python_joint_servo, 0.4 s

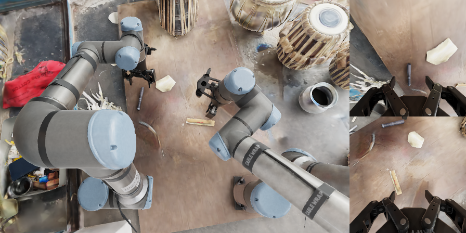R joints -45 -78 -135 -48 90 -23, 366 -127 132, 11 12 -99, 92 -38 6, 88. L joints -88 -109 -104 -77 93 8, 472 197 61, -34 4 -94, -13 -99 0, 88. Camera 82 -3 968, 26 4 -97, 3 -100 -3
right.servo_j([-0.790, -1.365, -2.350, -0.835, 1.577, -0.406])
right.gripper.move(0.088)
left.servo_j([-1.543, -1.897, -1.815, -1.349, 1.622, 0.144])
left.gripper.move(0.088)

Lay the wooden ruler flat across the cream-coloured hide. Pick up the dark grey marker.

right.servo_j([-0.667, -1.486, -2.456, -0.703, 1.623, -0.599])
